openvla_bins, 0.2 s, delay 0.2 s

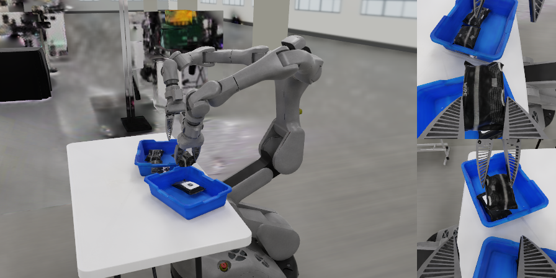R -124 -12 1833, 19 96 -21, -95 12 -28, 104. L -95 86 1686, -16 65 74, 92 -16 35, 70. Base. Camera 808, 0 -94 -34

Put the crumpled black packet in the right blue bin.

127 128 127 128 128 129 223 124 115 155 129 132 130 137 128 128 128
